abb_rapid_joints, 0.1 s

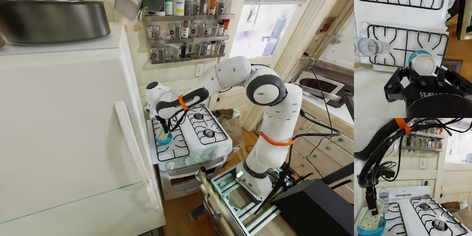R joints 26 17 19 -107 -13 117 -34, 449 389 164, 0 -15 -99, -100 10 -2, 67. Camera -121 582 799, 67 -33 -67, -44 -90 1
MoveAbsJ [25.5,16.6,19.1,-107.4,-12.5,117.3,-34.4], vmax, fine, tool0;
g_MoveTo 67.1;

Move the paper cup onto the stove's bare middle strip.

MoveAbsJ [25.2,15.8,19.5,-106.9,-11.3,115.1,-35.6], vmax, fine, tool0;
g_MoveTo 67.3;
